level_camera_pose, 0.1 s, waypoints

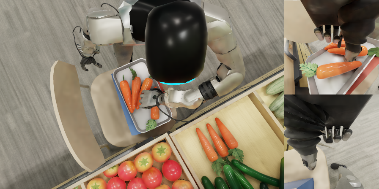R -233 1014 256, 57 78 -24, 82 -57 9, 72, tips -17 -65 142, -16 -158 135, 5 -90 98, 16 -93 90, 31 -98 80. L 38 881 83, 13 99 -5, -99 13 5, 42, tips -18 79 138, -17 135 134, -3 95 93, 11 100 86, 25 101 78. Camera 1159, 0 99 11, 100 0 0
R442753314557578476582443509072t500500500i500500500m500500500r500500500l500500500 L509720271513599495401513505042t500500500i500500500m500500500r500500500l500500500

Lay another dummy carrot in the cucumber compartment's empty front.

L513722270515599502401515504045
